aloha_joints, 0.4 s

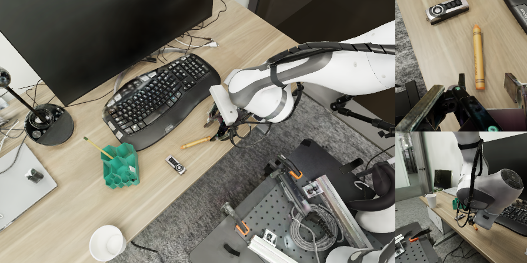R joints -48 41 39 -124 28 157 66, 580 13 52, 19 56 -80, 95 -32 0, 54. Camera 309 311 857, 34 -30 -89, -64 -77 1
[-0.832, 0.721, 0.687, -2.156, 0.495, 2.740, 1.145, 0.62]

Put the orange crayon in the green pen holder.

[-0.823, 0.723, 0.690, -2.139, 0.529, 2.721, 1.126, 0.61]
